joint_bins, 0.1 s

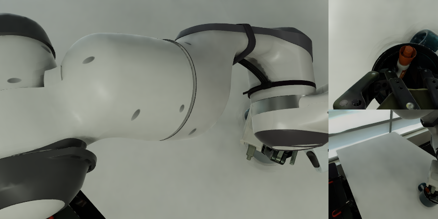R joints -22 48 -10 -86 17 125 22, 593 -321 73, -7 16 -98, 90 44 0, 31. Camera 289 -318 1002, 19 20 -96, 72 -70 0

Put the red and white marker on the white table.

128 128 128 128 128 128 128 91
